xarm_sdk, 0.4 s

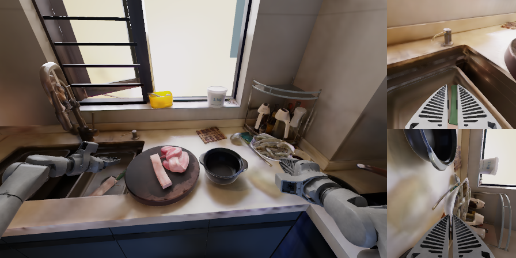R 493 -338 137, 91 -9 -42, 42 4 91, 5. L 661 431 -21, 73 -32 -60, -40 -92 0, 19. Base. Camera 46 23 580, 84 -1 -54, 0 -100 1
right.set_servo_cartesian([493.4, -338.1, 137.4, 114.6, 4.3, 86.1])
right.set_gripper_position(34)
left.set_servo_cartesian([660.8, 430.6, -21.5, 179.8, -53.1, -23.6])
left.set_gripper_position(137)
base.move(0.0, 0.0, 0.0)

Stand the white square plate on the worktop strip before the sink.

right.set_servo_cartesian([488.1, -317.6, 142.2, 114.3, 4.6, 88.6])
right.set_gripper_position(0)
left.set_gripper_position(142)
base.move(-0.1, -0.2, 0.0)
